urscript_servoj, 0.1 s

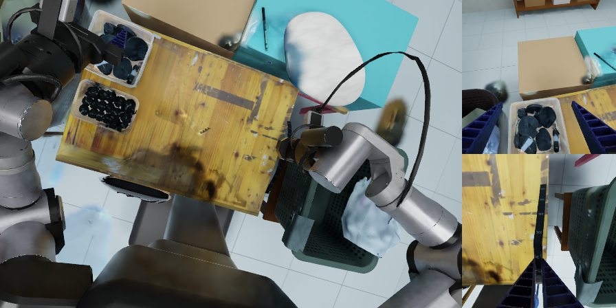R joints -70 -61 73 -112 -78 78 -23, 305 -181 144, -1 0 -100, 2 -100 0, 10. L joints -4 26 25 -126 41 75 99, 446 346 256, 80 -12 -58, -16 -99 -2, 103. Camera 286 99 871, -4 -17 -98, 31 -94 15
servoj([-1.2185, -1.0645, 1.2687, -1.9510, -1.3664, 1.3640, -0.4006]) # right
rq_move(230) # right
servoj([-0.0723, 0.4594, 0.4293, -2.1936, 0.7077, 1.3051, 1.7329]) # left
rq_move(0) # left

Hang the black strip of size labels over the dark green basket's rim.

servoj([-1.2478, -1.1475, 1.1876, -2.0291, -1.4475, 1.4298, -0.3510]) # right
rq_move(255) # right
